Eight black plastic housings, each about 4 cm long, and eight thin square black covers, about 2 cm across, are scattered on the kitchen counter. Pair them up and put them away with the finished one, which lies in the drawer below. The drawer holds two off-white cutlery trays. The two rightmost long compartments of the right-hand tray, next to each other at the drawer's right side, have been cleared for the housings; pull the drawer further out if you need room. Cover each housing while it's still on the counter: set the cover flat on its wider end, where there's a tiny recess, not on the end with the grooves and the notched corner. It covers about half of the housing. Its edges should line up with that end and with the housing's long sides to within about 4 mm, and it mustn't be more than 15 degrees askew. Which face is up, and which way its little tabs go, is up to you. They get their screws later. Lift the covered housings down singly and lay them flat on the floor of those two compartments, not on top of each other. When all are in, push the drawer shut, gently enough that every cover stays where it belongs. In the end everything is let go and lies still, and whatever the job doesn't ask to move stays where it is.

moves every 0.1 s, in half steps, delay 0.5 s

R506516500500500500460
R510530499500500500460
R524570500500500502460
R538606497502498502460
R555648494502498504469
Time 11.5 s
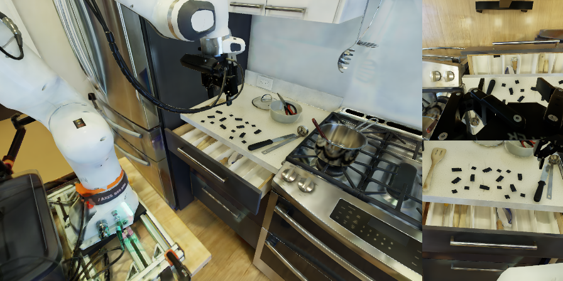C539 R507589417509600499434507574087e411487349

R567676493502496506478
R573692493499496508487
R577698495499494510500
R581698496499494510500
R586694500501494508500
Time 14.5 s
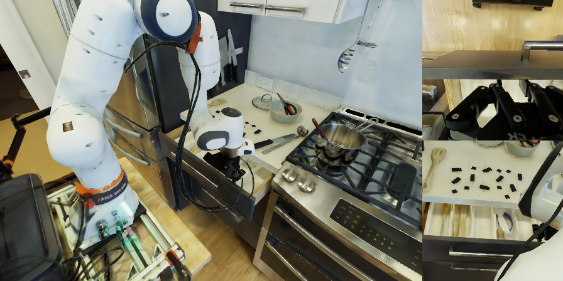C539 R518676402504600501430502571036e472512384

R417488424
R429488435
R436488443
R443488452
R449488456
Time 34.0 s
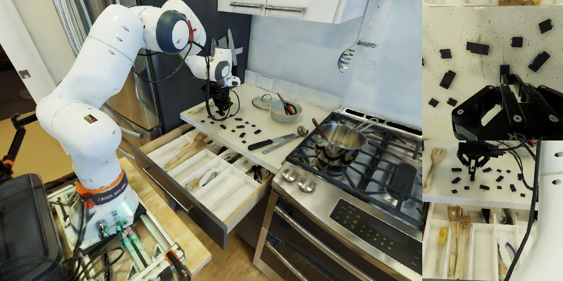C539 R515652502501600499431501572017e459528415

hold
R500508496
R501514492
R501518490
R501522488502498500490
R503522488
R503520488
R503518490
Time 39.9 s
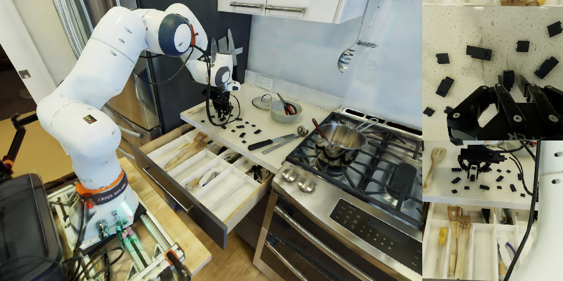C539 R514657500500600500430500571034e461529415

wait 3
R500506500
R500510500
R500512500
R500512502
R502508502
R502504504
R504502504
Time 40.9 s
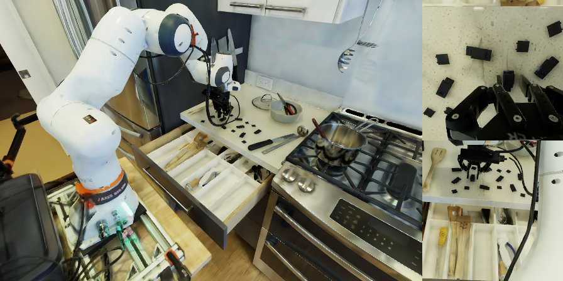C539 R514657500499600499431500572036e461529415

R504500504
R504500504
R502500504
R502502504
R502502504
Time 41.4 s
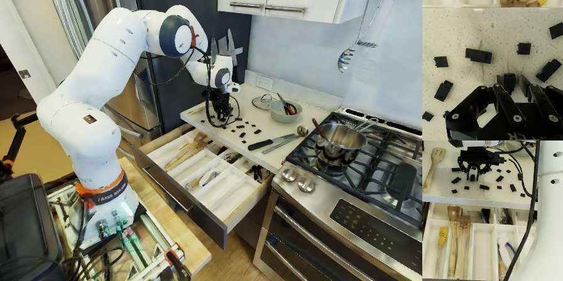C539 R514659500499600499431500572036e461530415

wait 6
R500500498500500500464
R500500498500500500464
R500500498500500500466
R498500500500500500475
R498500500500500500482
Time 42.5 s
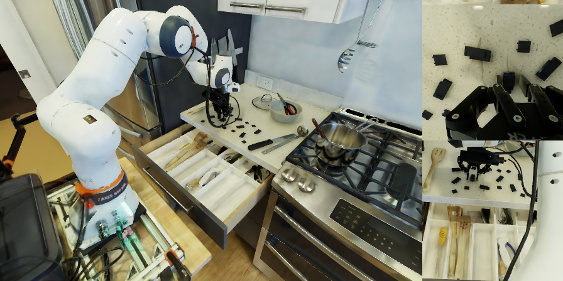C539 R514659500500600500431500572036e461530415

R498500500500500500482
R498500500500500500482
hold
hold
hold
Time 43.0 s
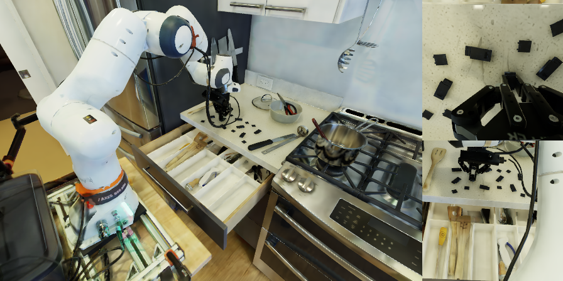C539 R515659500500600500431500572018e461530415

hold
R500484498
R500468498
R500440478500506500490
R497414458500514500490
R491422403498528502490
R481438352498538504490
R472462305498554504490
R468480281500564504490
R463488269500574504490
R458490270502580504490
R456494276502584502490
R458500282504586502490
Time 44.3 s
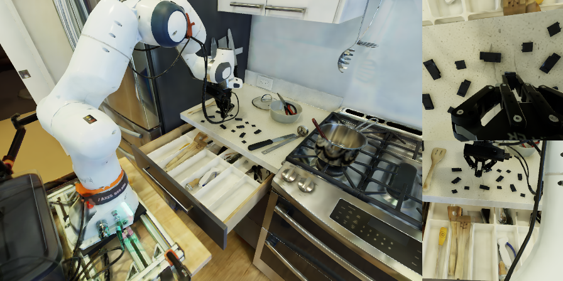C539 R517650492502600500441501581018e458521410

R457508286504588502490
R461514291504588502490
R463518295504586500490
R466520299502584500490
R468520303502578500490
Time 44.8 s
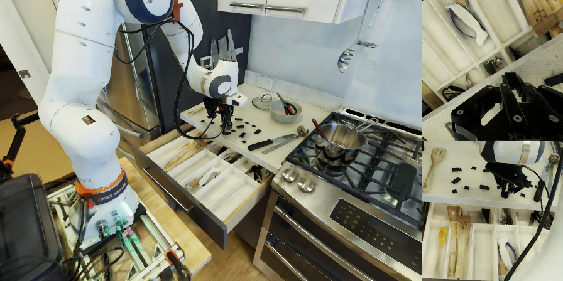C539 R516652453501600498486502599018e454507397

R470522305504572500490
R473534320504560500490
R474546332504550500490
R475586380504528502490
R478626420504512502490
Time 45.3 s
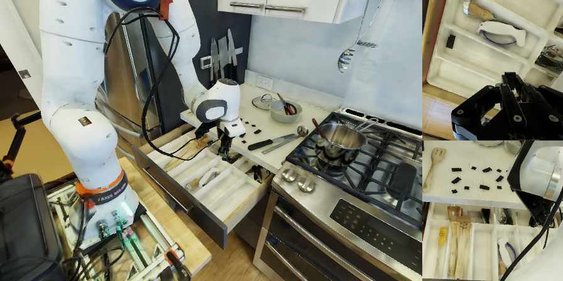C539 R514658415500600498541502591018e453501387

R481648463
R485656491
R493636508
R503612516
R507580517
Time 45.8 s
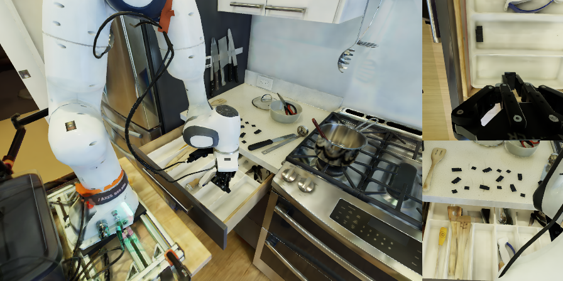C539 R511668380501600499571500570018e464505378

R509556515
R507536513
R507526513506496500490
R505518512506496500490
R503514512506496500490
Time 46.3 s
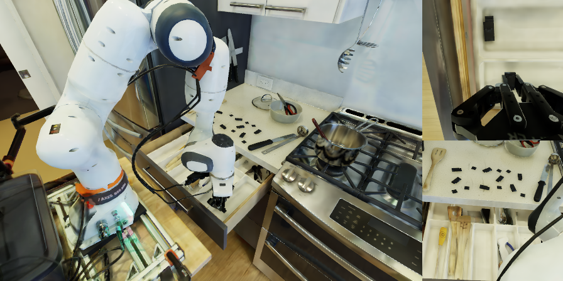C539 R508689377500600498572502570018e482521375

R501510512506496502490
R499506512504496502490
R499504510504496502490
R499502510504496502490
R499502510504496502490
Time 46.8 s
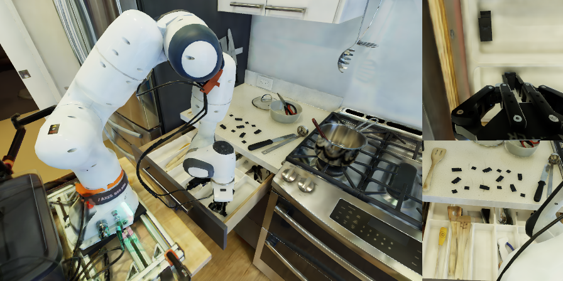C539 R509695377500600498572502569018e487528375

R497502510
R497502508
R498502504
hold
hold
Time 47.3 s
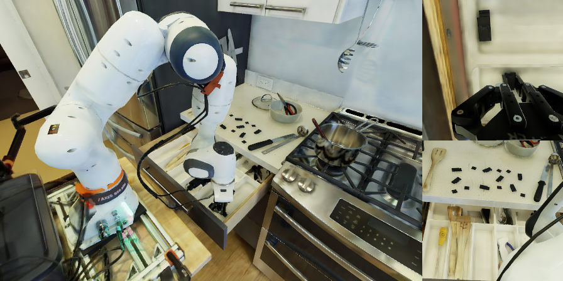C539 R509696378500600498572501570018e487528375

hold
hold
hold
R498498500500500500520
R500498500500500500520
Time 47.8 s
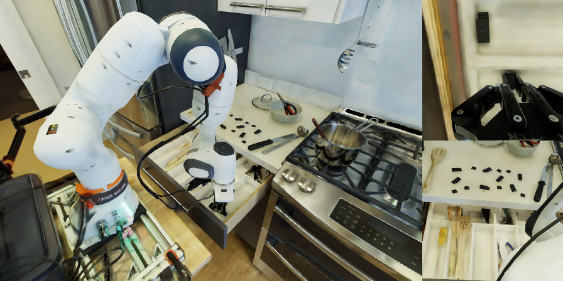C539 R509696379500600499571501571018e488529374

R500498500500500500520
R500498500500500500513
R500498500500500500505
hold
hold
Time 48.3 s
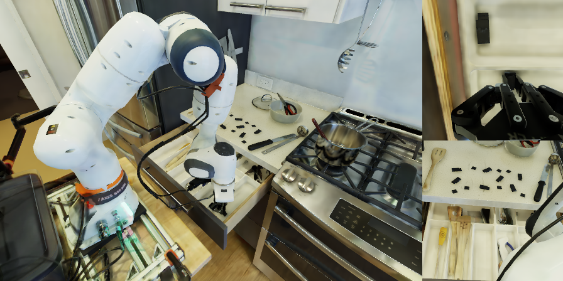C539 R509697379499600499571501570021e488529374

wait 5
R500484498
R498468498
R498428498
R494390496
R494346504
R495314512
R506318553498502498500
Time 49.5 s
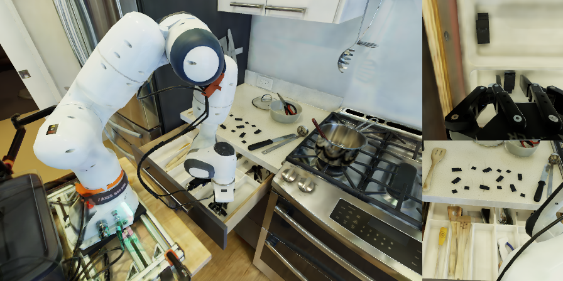C539 R509696379499600500571501570038e486526374

R517334593498508498500
R528372636500514498500
R539406655498516498500
R555434660496520500500
R573448658494522500500
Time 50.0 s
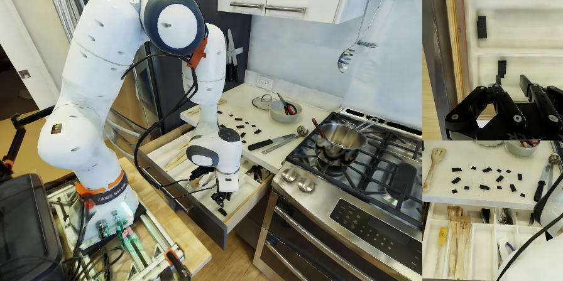C539 R512679380499600500571501571038e475513376

R585456655494522500500
R593462655494522498500
R595478653492522497500
R595492655490520497500
R585518634490516497500
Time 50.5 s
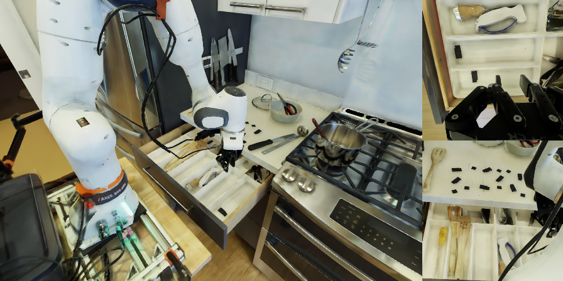C539 R518656407499600502575499566038e454500385

R576540614490512495500
R559562576490510495500
R545572549490508497500
R530568528492506497500
R521556520494504498500
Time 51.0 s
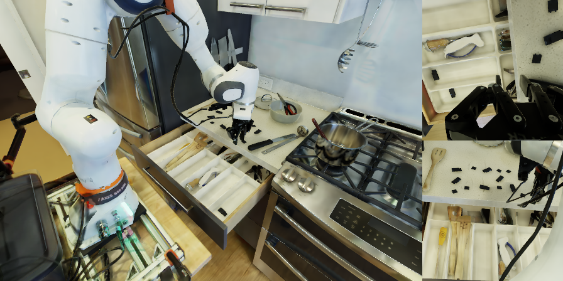C539 R531646437498600504582499557038e453504394

R515542515
R511532513
R511524513
R511520513
R511516513
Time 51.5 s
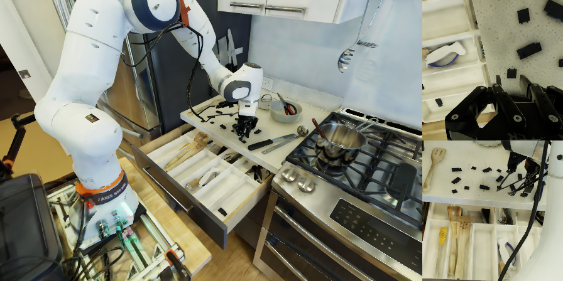C539 R538654448498600501584501554038e458514404

R511516511
R511514511
R511514511
R509514509
R510510507
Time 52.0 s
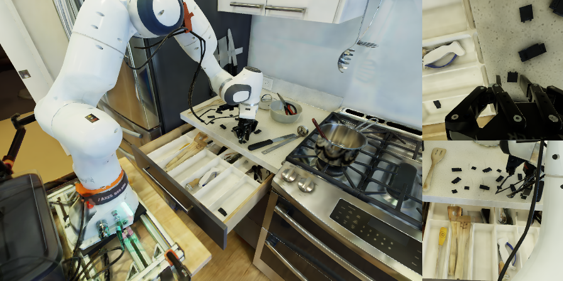C539 R538657449498600500584502554038e459517406

R506506502
R504502500
hold
hold
hold
R500498498500500500462
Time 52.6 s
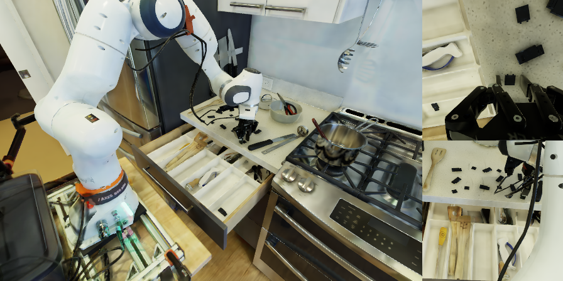C539 R539659450499600500585501553038e460519407

R498498498500500500462
R498498498500500500464
R498500498500500500473
R496500498500500500482
R496500498500500500483
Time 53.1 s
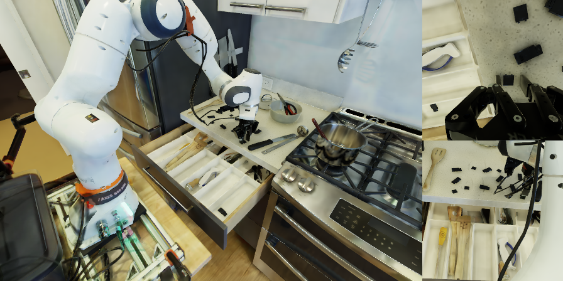C539 R540659450500600500585500552037e460519407

R496500498500500500483
R496500498500500500483
hold
hold
hold
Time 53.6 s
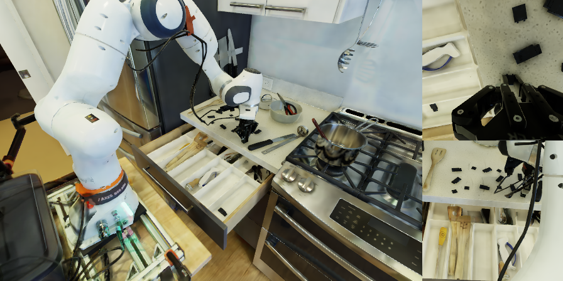C539 R540659450500600500585500552017e460519407

hold
R496486498
R496472498
R489448515500496502490
R483426535500492502490
R465430574498486502490
R448444609498480504490
R438464636496476504490
R437480650496472502490
R443492652494470502490
R451500651494468502490
R457504651492466501490
R461506652492466499490
